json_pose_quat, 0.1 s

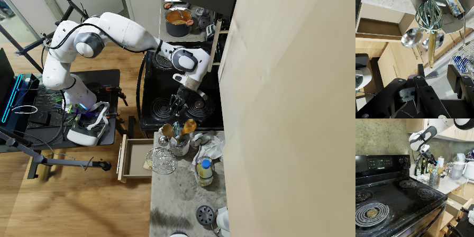R 574 -280 238, -51 -55 -66, 44 -83 35, 37. Camera 572 -733 1117, 3 44 -90, 100 -9 -1
{"arm": {"position": [0.574, -0.280, 0.238], "rotation": [0.252, 0.897, 0.152, -0.328], "gripper": 0.037}}

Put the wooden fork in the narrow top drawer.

{"arm": {"position": [0.571, -0.282, 0.237], "rotation": [0.252, 0.897, 0.154, -0.327]}}
